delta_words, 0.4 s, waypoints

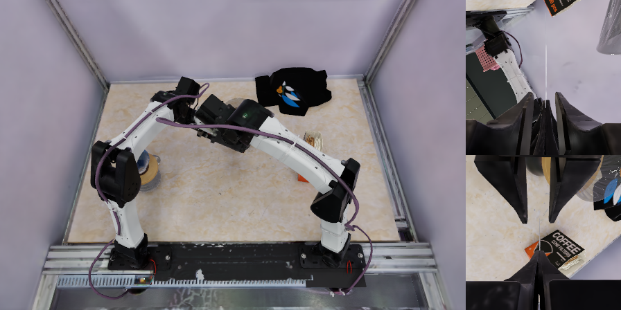R -1 696 441, -8 85 53, 41 -45 79, 0. L -29 729 472, 84 51 -16, 42 -44 79, 22. Camera 955, -3 87 49, 100 4 0

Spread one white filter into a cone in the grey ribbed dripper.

R up 1 tipaway 0 L up 2 away 1 tipaway 1 close 4
